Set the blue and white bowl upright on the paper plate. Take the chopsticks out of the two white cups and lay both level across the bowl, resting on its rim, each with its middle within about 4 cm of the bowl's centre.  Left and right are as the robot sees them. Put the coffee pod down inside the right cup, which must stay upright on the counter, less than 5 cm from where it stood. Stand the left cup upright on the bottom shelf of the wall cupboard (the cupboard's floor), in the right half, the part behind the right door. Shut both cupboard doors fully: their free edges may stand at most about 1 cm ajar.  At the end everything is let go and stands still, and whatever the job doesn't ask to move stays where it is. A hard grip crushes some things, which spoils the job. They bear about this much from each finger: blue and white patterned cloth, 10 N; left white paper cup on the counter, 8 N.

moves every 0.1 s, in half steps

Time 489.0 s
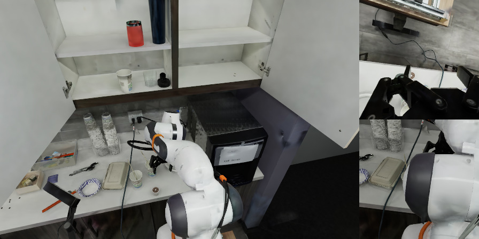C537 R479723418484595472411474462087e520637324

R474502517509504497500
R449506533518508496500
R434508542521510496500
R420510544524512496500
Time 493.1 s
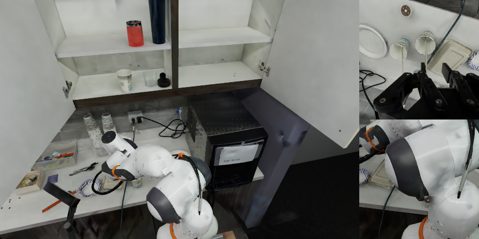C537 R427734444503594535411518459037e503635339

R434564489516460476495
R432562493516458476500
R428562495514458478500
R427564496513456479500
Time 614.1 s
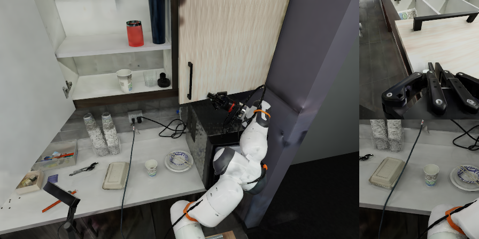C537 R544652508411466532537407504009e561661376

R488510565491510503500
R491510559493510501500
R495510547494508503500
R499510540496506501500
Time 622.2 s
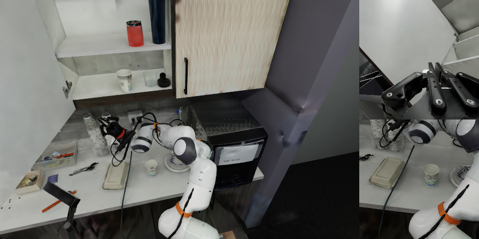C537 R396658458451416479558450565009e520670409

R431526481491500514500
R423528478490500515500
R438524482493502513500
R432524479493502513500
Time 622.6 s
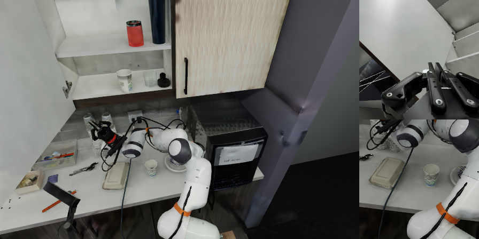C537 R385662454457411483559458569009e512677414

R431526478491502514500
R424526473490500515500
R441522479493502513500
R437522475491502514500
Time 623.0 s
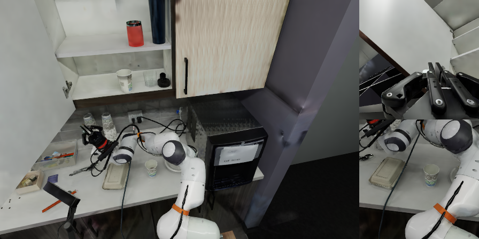C537 R376665450462408486559465572009e504683417

R435522474491502514500
R433522471490502515500
R444518477493502513500
R449514477493502513500
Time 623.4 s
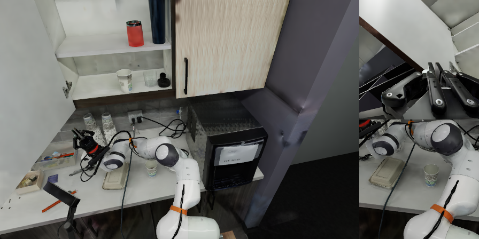C537 R365668445468406491559473576009e494691418

R458512480493504510500
R463508483494504508500
R469506483494504508500
R475504485497506508500
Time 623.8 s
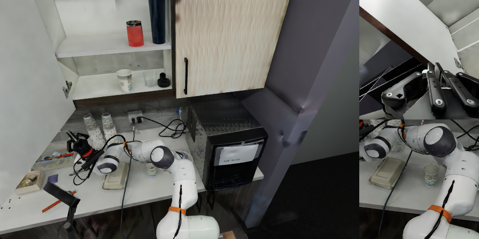C537 R360670443471404495559478578009e488695418

R480502488497506508500
R482502490497506506500
R485502490497506506500
R485500490497506506500
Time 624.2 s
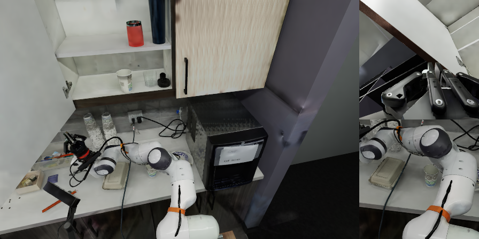C537 R357671441473404496559480578009e484698417

R485500487497506506500
R489498491499506504500
R493498493499506504500
R499496496500506503500
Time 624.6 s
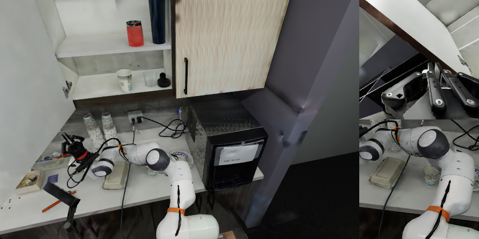C537 R355671440474403497559482579009e482699417

R500496497500506503500
R501496496500506503500
R501496496500506503500
R501498496
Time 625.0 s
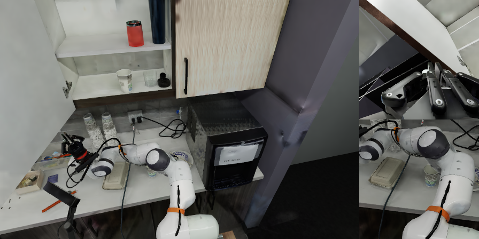C537 R355671440475403497561482578009e482699417

hold
hold
hold
hold
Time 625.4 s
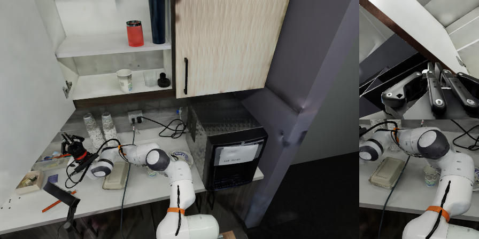C537 R355671440475403498562483577009e482700417

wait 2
R476500481496498504500
R454502467491496508500
R436498454487496513500
R426494449483496517500
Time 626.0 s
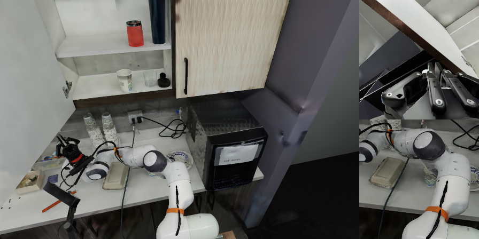C537 R350670434478402500560487579009e477702415

R437482455483496520500
R450470463483498522500
R469458474486498522500
R482450481487500521500
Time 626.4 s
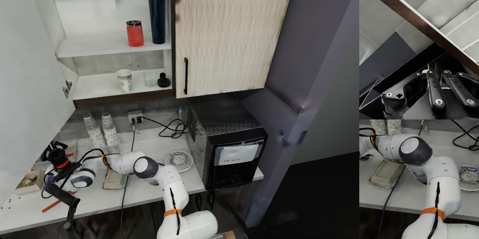C537 R342667426487401507559498580009e466707410

R493444484488500520500
R500444486491500520500
R509448480490498521500
R516454476488498525500
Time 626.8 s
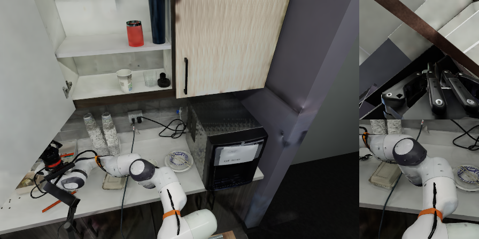C537 R343657422500401512558509581009e460707405

R531470475485498528500
R544486474484496529500
R564498485485498528500
R581502497488498528500
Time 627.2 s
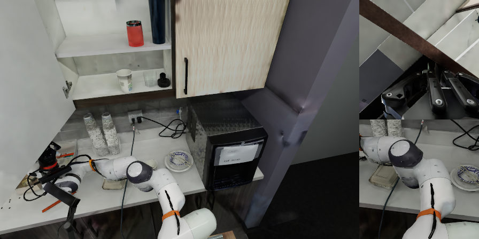C537 R348654417513403518555522580009e457708403

R566502502491498520500
R590500507494498523500
R605500510495498521500
R606500511495498518500e555478542
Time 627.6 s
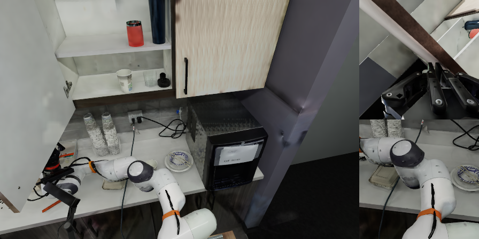C537 R357654418523405522553531579009e458709404

R613500519497500517500e567476549
R620498523497500514500
R623492526498500513500
R596490516501498507500
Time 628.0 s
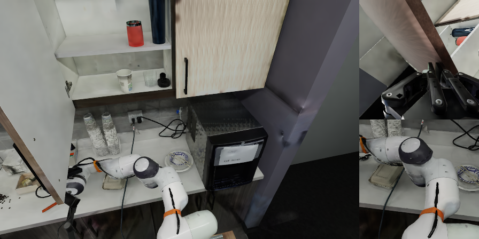C537 R370655422531408525550539577009e464708409

R594488520501498507500
R594488523501500504500
R597488525501500504500
R578488514
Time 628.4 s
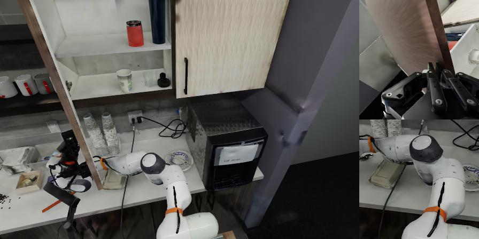C537 R382655428535411528549543576009e472707414

R580488522501498501500
R583488528501500501500
R589488537501498501500
R572488525
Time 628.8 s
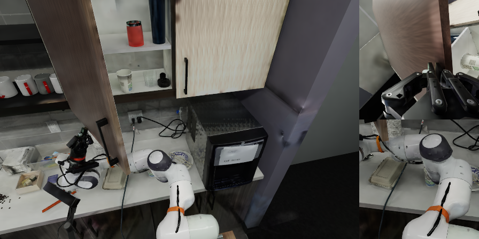C537 R390655434537412529550545574009e480706417

R574488536501498501500
R576488546499498501500
R577488556499496501500
R560490545
